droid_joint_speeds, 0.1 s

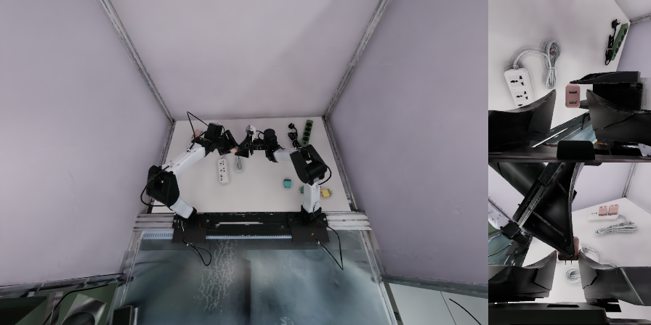R joints 28 113 62 47 -58 12, 351 53 174, 5 100 -3, 97 -5 -25, 41. L joints -26 91 71 -27 7 -46, 359 81 180, 56 -42 -72, 11 -82 57, 59. Camera -190 -9 958, 50 3 -86, 0 -100 -4

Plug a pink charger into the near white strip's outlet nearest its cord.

[0.00, 0.00, 0.00, 0.00, 0.00, 0.00, 0.66, 0.01, 0.00, 0.00, 0.00, 0.01, 0.01, 0.28]
